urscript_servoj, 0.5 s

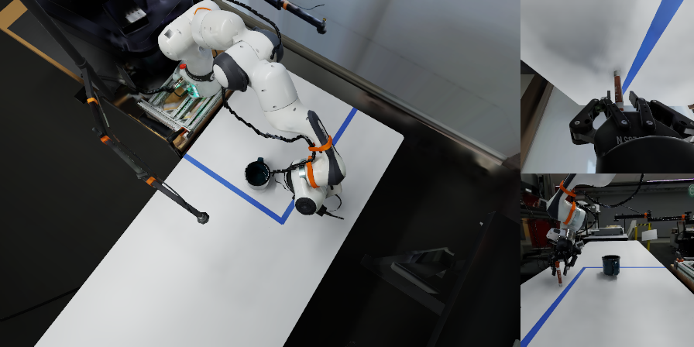R joints -9 52 -11 -84 52 108 -138, 650 -50 65, -3 67 -74, -100 -3 1, 48. Camera 646 -521 1310, -16 24 -96, 82 57 0
servoj([-0.1623, 0.9012, -0.1888, -1.4742, 0.9036, 1.8879, -2.4112])
rq_move(117)

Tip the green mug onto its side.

servoj([-0.0091, 0.5809, -0.2931, -1.7183, 0.6980, 1.9816, -2.3118])
